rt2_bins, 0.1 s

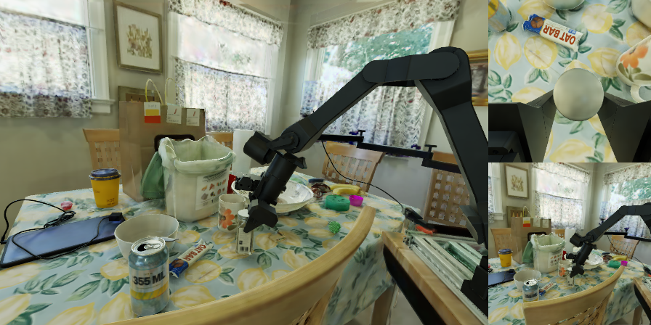R 417 -156 89, 42 4 -91, 11 -99 0, 39. Camera 365 348 356, 14 -97 -21, -99 -16 7

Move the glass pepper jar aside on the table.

0 128 128 125 128 128 128 151
